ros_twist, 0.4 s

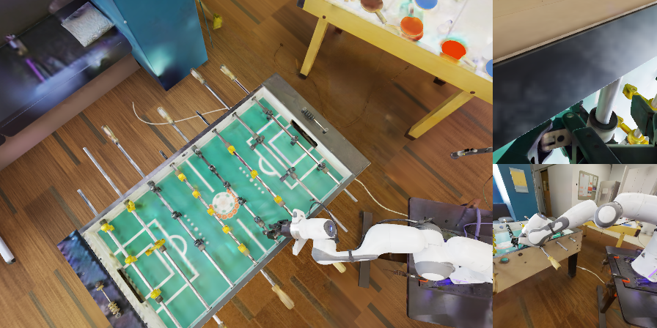R 936 -15 78, 69 13 -72, 50 63 59, 54. Camera 1045 -2 1396, 4 -25 -97, -99 -16 0

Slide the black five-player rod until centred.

twist: {linear: {x: -0.007, y: 0.006, z: -0.001}, angular: {x: 0.00, y: 0.00, z: -0.02}}
gripper: {position: 0.000}
